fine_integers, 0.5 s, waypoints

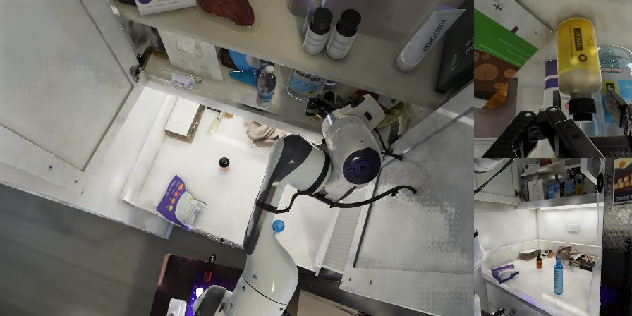R 678 -171 632, 74 8 -67, -12 99 -1, 50. Camera 224 -11 1433, 29 6 -95, 19 -98 0
67841,-17141,63219,-1372,22962,531,4981

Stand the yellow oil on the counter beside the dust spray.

69014,-16996,63700,-1399,22669,609,5041
